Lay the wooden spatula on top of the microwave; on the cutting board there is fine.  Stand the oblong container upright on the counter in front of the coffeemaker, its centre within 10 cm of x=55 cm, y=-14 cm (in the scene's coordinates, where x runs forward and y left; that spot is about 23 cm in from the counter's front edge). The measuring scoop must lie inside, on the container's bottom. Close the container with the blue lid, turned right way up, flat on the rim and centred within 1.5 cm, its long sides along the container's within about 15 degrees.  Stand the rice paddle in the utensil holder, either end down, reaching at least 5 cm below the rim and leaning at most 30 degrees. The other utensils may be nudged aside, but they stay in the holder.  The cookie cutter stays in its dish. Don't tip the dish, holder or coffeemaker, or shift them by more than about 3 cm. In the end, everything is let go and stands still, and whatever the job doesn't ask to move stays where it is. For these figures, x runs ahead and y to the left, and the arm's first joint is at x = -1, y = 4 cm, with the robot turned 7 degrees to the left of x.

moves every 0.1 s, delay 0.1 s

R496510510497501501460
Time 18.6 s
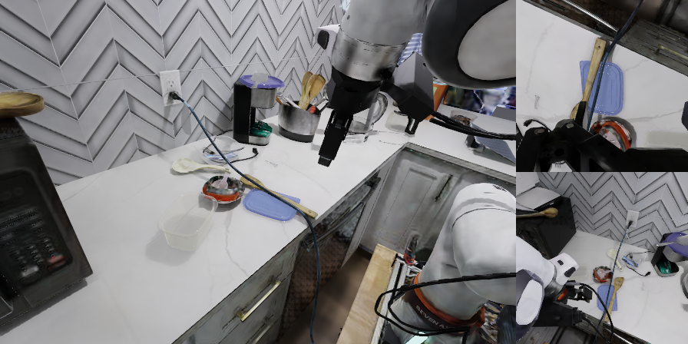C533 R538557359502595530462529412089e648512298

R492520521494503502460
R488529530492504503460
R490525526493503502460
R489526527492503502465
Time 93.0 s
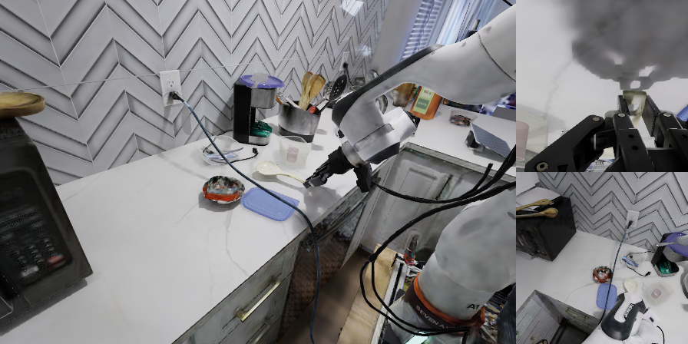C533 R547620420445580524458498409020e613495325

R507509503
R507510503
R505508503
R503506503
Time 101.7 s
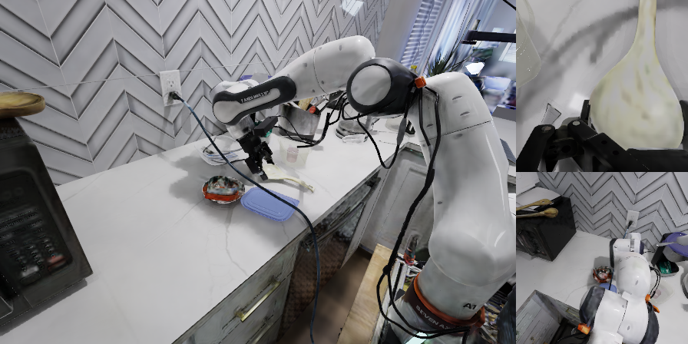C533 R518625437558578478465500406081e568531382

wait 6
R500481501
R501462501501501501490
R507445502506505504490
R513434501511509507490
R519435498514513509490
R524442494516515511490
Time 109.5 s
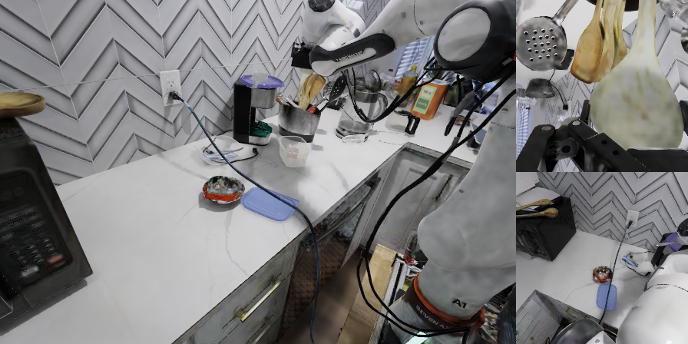C533 R551542518514558580402495521081e597503362

hold
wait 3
R500503500
R500506500
R500508501
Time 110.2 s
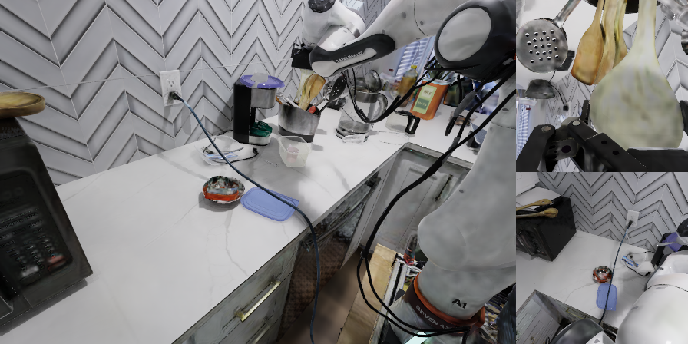C533 R551542518514558580402495521081e597503362

R501509501
R501509502501500501490
R500509503
R500507504
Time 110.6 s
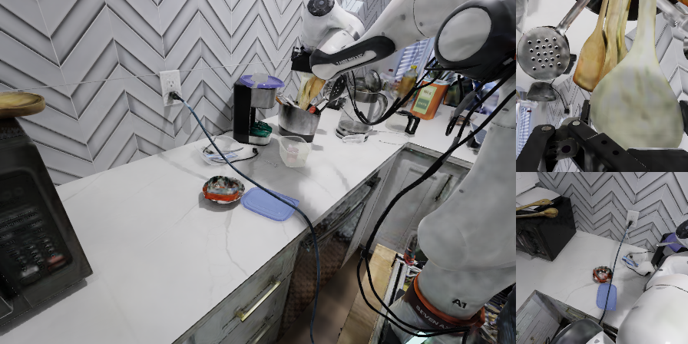C533 R551545517515559579402496521081e597503362

R500507504502499502490
R499508505502499502490
R499509505503499502490
R499510505502499502490
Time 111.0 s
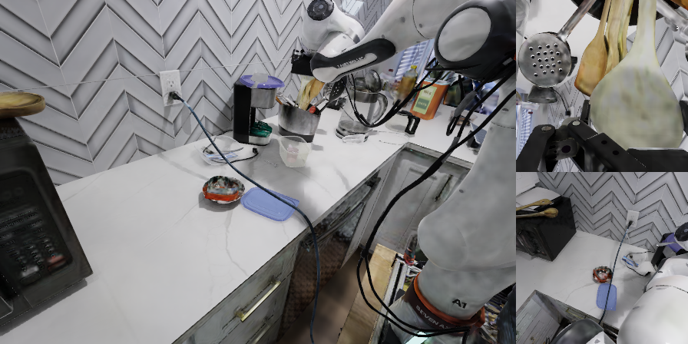C533 R552547517515559579402496522081e597503362

R499510505
R498510505
R498508505
R497508505502499502490
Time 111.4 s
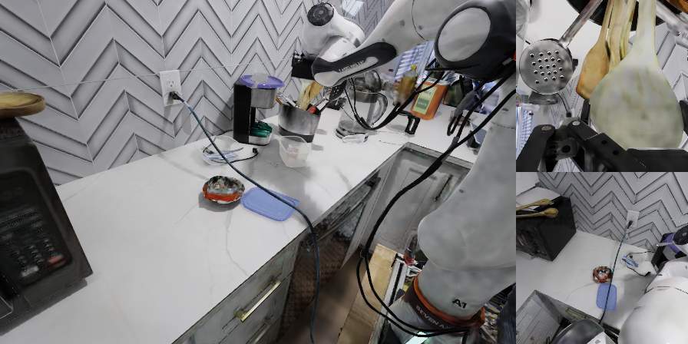C533 R552550517515559579403495522081e597503362

R497509506503499502490
R497510506503499502490
R497511506
R497511506
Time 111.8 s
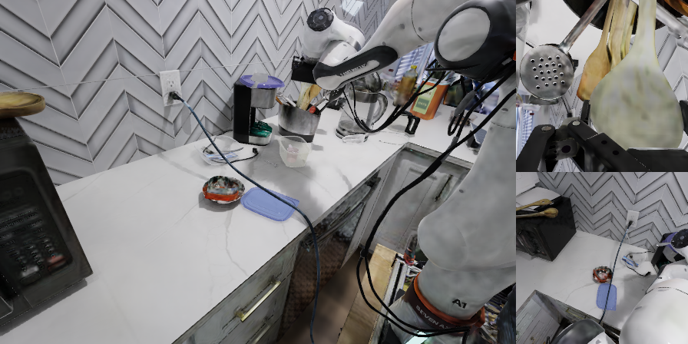C533 R553552517515558580403495522081e597503362

R496511506
R495510506
R495510507
R495511507
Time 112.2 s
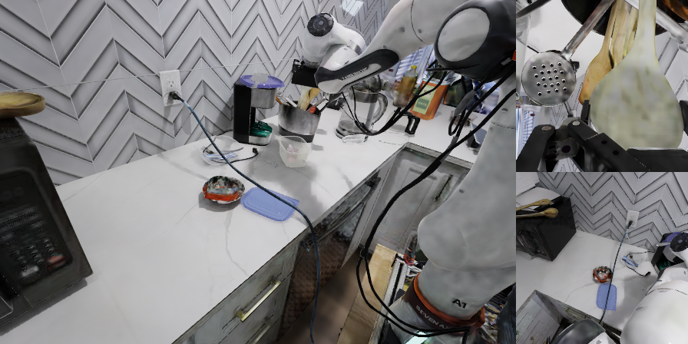C533 R553555516515558580403494522081e597503362

R495512507
R494512507
R494513508502498502490
R494512508502498502490
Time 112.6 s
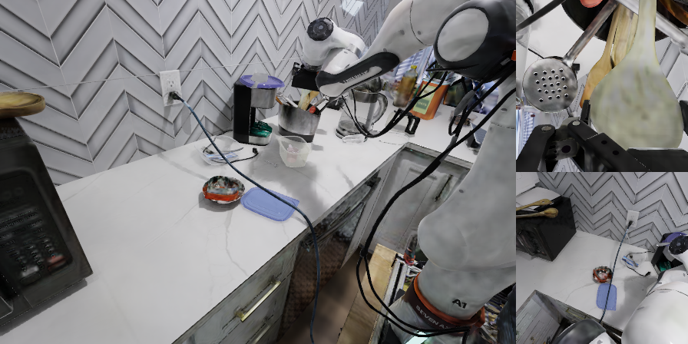C533 R554558516515558580403494522081e597503362

R494511508502498502490
R494511508
R494511507
R494512507
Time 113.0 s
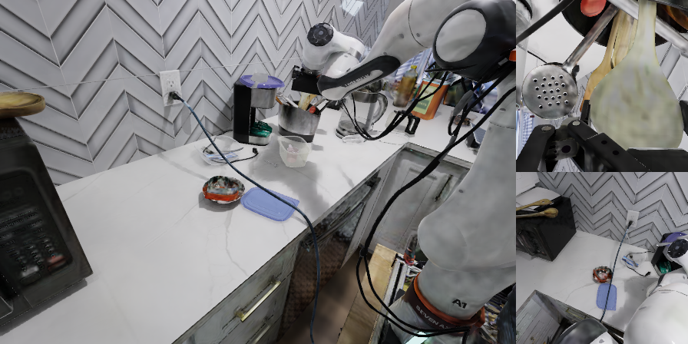C533 R554561516515557581403494522081e597503363

R494513507
R494513507
R493513507
R493511507
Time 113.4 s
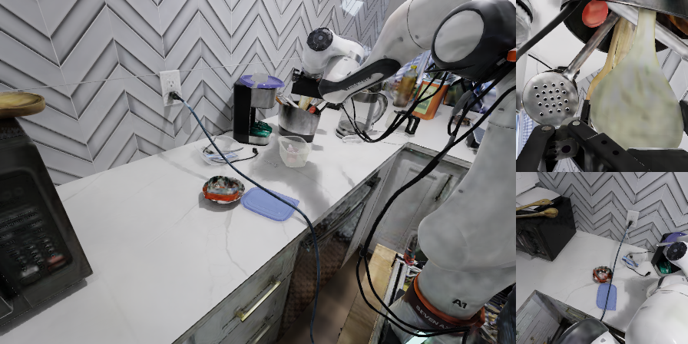C533 R554563516515557581403494522081e597504363

R493511507
R493512507501499502490
R493513507501499503490
R493514507502498502490
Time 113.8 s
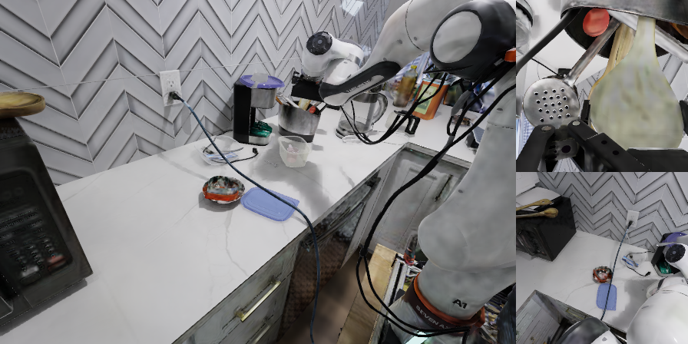C533 R555565516515557581403494522081e597504364

R493514507502498502490
R494514507501498502490
R494512507
R493512507
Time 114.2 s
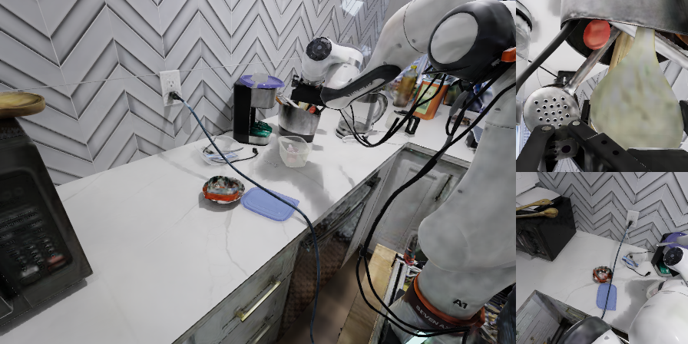C533 R555569516514557581403493523081e597504365

R493512507
R494514507
R494515507
R494516506501499502490
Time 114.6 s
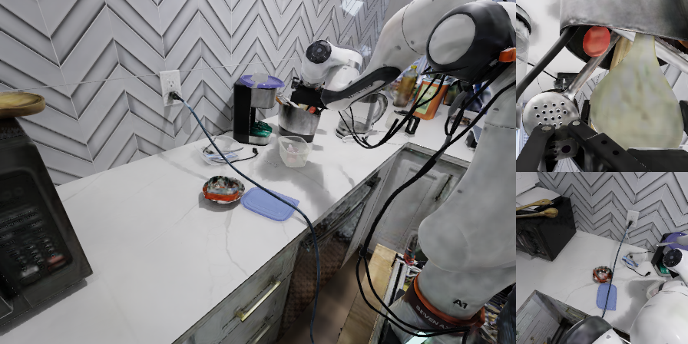C533 R555570516514557581403492522081e597505365

R495517506
R495516506
R495513506
R500500500500500500490
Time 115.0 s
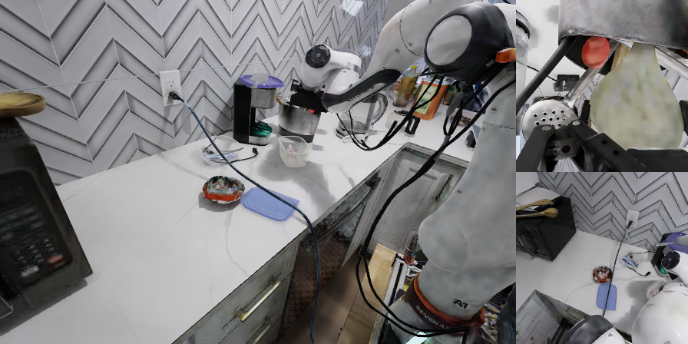C533 R554573516514556582403491523081e596505366

R500500500
hold
hold
R500500500500500500514
R500500500500500500508
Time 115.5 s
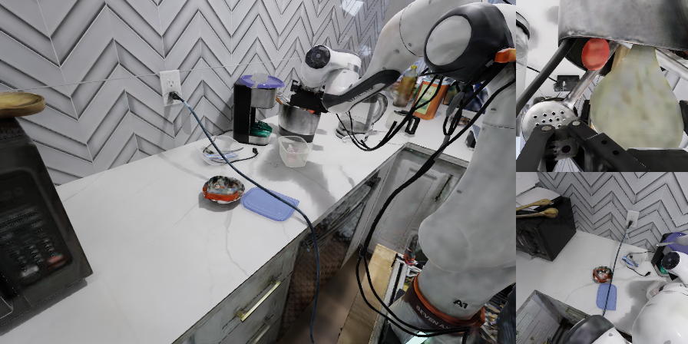C533 R554573516514556582403491523081e596505366

R500500500500500500508
hold
hold
R498500499
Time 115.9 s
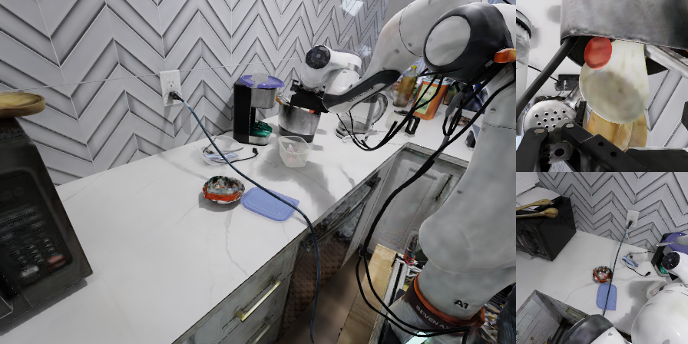C533 R555573516514556582403491523089e596505366

R498501500
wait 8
R497494491
R496487481
R492480469
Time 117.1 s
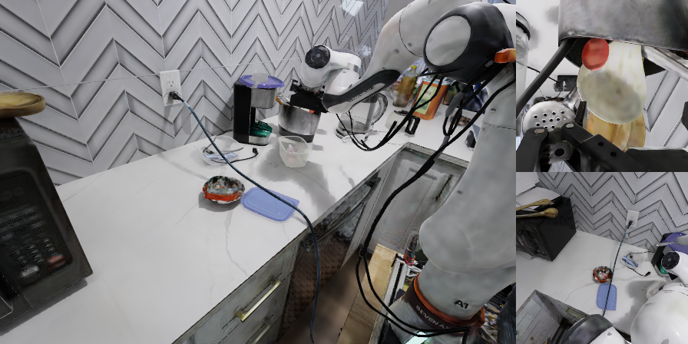C533 R554573516514556582403491523089e596505365

R490476459
R492478459
R495478456
R497479454499501497500
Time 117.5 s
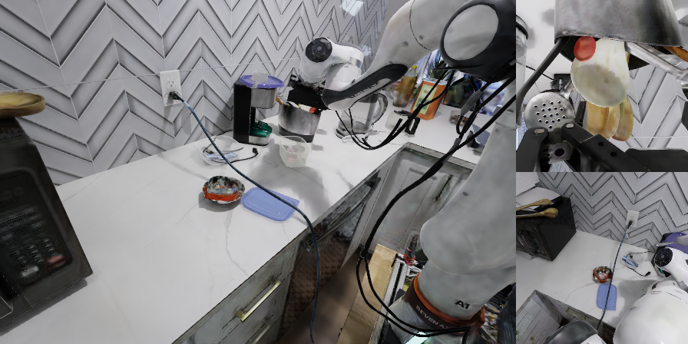C533 R550567507511556582403488521089e597501357

R498478452499501497500
R500482461499501496500
R500485459498500495460
R499488456497498495460
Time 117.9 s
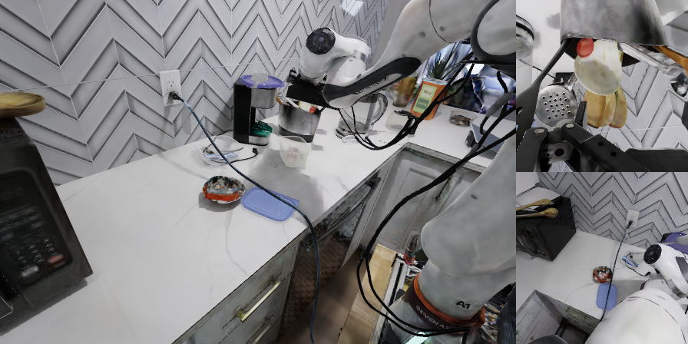C533 R547561495511556582403488521087e599498347

R497489452496497495460
R499491460497498495460
R497497459496495493460
R494503457494492492468
